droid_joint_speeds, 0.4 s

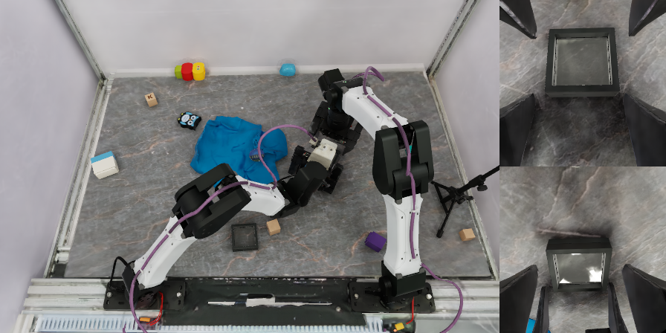R joints 15 126 103 -58 10 43, 425 -194 46, 20 -13 -97, -48 -87 1, 85. L joints -60 134 78 32 -29 -10, 364 -157 21, 83 -44 -35, -48 -88 -2, 85. Camera -167 9 953, 49 3 -87, 1 -100 -3

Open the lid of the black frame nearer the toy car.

[0.00, 0.01, -0.03, 0.05, 0.00, 0.00, 0.00, 0.01, 0.06, 0.05, 0.03, 0.01, 0.00, 0.00]
